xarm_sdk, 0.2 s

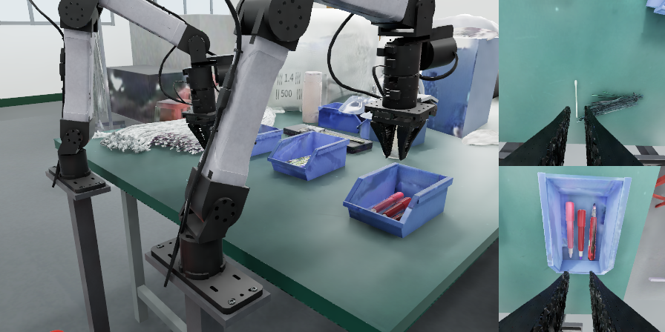R 380 -346 140, 11 0 -99, 2 -100 0, 28. L 271 84 78, 7 -5 -100, 15 -99 6, 21. Camera -289 -683 357, 63 70 -33, 74 -67 0
right.set_servo_cartesian([380.4, -346.0, 140.2, -179.9, -6.3, 1.2])
right.set_gripper_position(249)
left.set_servo_cartesian([270.8, 83.8, 77.8, 176.6, -3.6, 9.0])
left.set_gripper_position(190)

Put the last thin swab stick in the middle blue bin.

right.set_servo_cartesian([381.7, -346.9, 137.2, -180.1, -5.7, 1.1])
right.set_gripper_position(258)
left.set_servo_cartesian([259.3, 86.9, 76.7, 179.1, -3.7, 10.5])
left.set_gripper_position(196)
